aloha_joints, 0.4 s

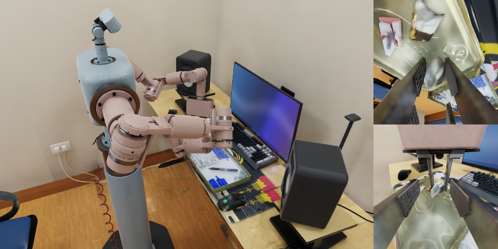R joints -23 100 -36 -87 -29 53 118, 420 100 108, 55 79 -26, 82 -57 -2, 51. L joints -131 -100 136 -75 -34 108 -106, 465 145 65, -10 -13 -99, 80 -61 0, 31. Camera -72 -994 953, 31 76 -56, 93 -38 0
[-2.290, -1.739, 2.368, -1.311, -0.587, 1.877, -1.855, 0.37, -0.409, 1.739, -0.635, -1.522, -0.500, 0.930, 2.055, 0.62]

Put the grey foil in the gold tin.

[-2.269, -1.772, 2.532, -1.229, -0.453, 1.785, -1.957, 0.23, -0.409, 1.739, -0.635, -1.522, -0.500, 0.930, 2.054, 0.63]
